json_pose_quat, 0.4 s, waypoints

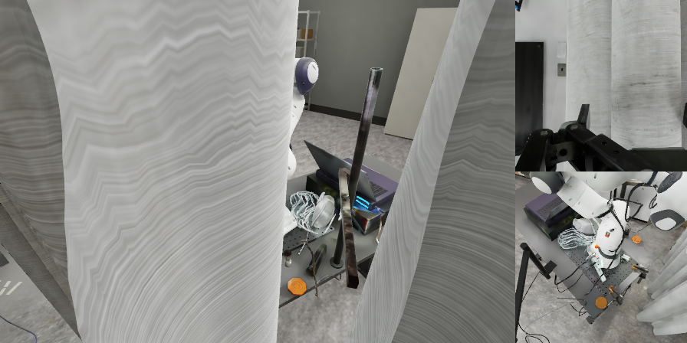R 451 132 566, 85 37 -37, -41 91 -2, 87. Camera 391 693 805, -41 -75 -52, -88 48 0
{"arm": {"position": [0.451, 0.132, 0.566], "rotation": [0.553, -0.179, 0.807, 0.109], "gripper": 0.087}}

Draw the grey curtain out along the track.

{"arm": {"position": [0.462, 0.140, 0.568], "rotation": [0.546, -0.176, 0.811, 0.117]}}
